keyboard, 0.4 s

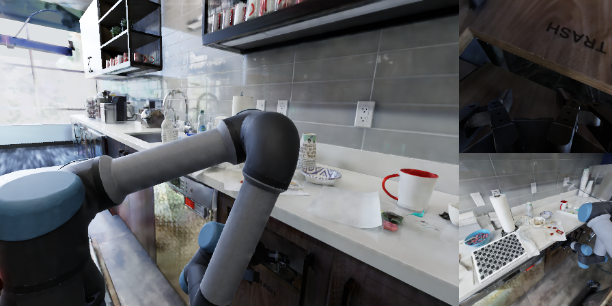R 174 493 637, 73 55 41, -66 40 64, 60. Camera 287, 1 22 98, 100 -4 0

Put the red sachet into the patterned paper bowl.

> a37 r51 s29 k5 j10
